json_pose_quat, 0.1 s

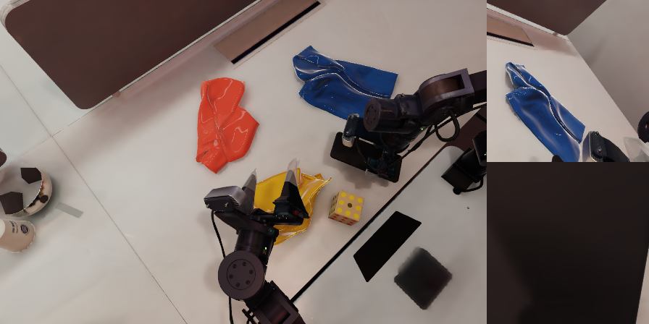R 175 -102 63, 2 11 -99, 44 -89 -9, 76. L 267 161 218, 56 -83 -5, -55 -41 73, 88. Camera 168 316 743, 28 -25 -93, -66 -75 0
{"right": {"position": [0.175, -0.102, 0.063], "rotation": [0.050, -0.973, -0.225, -0.022], "gripper": 0.076}, "left": {"position": [0.267, 0.161, 0.218], "rotation": [0.539, 0.721, -0.059, 0.432], "gripper": 0.088}}

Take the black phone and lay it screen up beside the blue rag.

{"right": {"position": [0.166, -0.114, 0.026], "rotation": [-0.006, -0.966, -0.257, 0.004], "gripper": 0.036}}
